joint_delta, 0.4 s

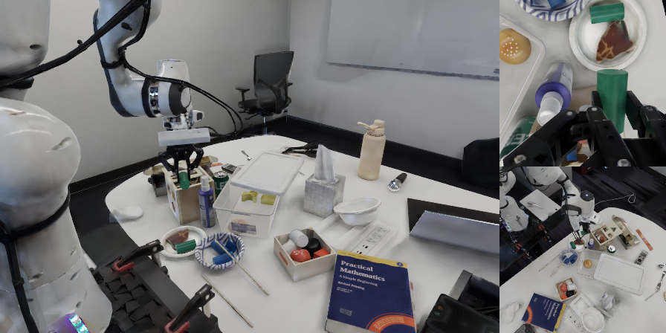R joints 15 20 16 -136 -11 154 -22, 419 270 213, -2 1 -100, -87 49 2, 29. Camera -17 -461 649, 63 64 -44, 70 -71 -2

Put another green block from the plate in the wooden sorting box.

R474670558790560287328471
